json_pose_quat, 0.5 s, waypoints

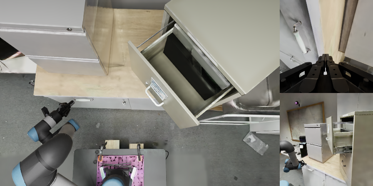R 475 297 37, 71 -57 -42, 47 -6 88, 1. Camera 266 -135 1414, 20 0 -98, 1 -100 0
{"arm": {"position": [0.475, 0.297, 0.037], "rotation": [0.513, 0.707, 0.458, 0.168], "gripper": 0.001}}

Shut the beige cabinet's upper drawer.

{"arm": {"position": [0.480, 0.143, 0.203], "rotation": [0.530, 0.747, 0.373, 0.148], "gripper": 0.000}}
